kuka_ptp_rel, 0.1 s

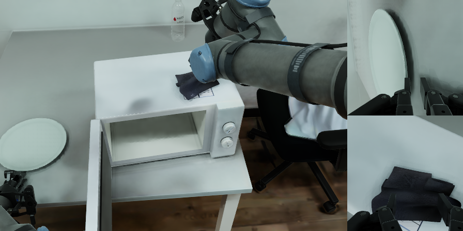R joints -65 -106 -101 -35 95 -10, 659 -145 350, 38 27 -88, 58 -81 -1, 57. L joints -42 -165 -136 80 50 118, 514 441 25, 86 -1 -51, -51 0 -86, 15. Camera -122 -3 961, 68 -5 -73, -8 -100 0

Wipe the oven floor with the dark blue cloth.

R: PTP_REL {A1 0.01, A2 -2.46, A3 2.03, A4 -0.14, A5 0.23, A6 -0.10}
R: GRIP(56.4)
L: GRIP(14.9)
